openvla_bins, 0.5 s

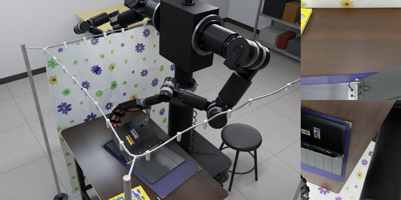R -249 -314 2292, 0 81 59, 97 15 -20, 117, tips -37 85 167, 69 210 227, 66 238 202, 64 257 169. L -95 158 1870, 16 61 78, 94 -34 7, 117, tips -32 -93 163, 62 -218 211, 48 -243 186, 44 -261 153. Camera 1386, 0 -83 -56

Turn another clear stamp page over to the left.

128 128 128 128 128 128 255 128 128 128 128 128 128 128 128 128 128 128 128 135 118 111 123 134 124 244 128 128 128 128 128 128 128 128 128 128 128 128
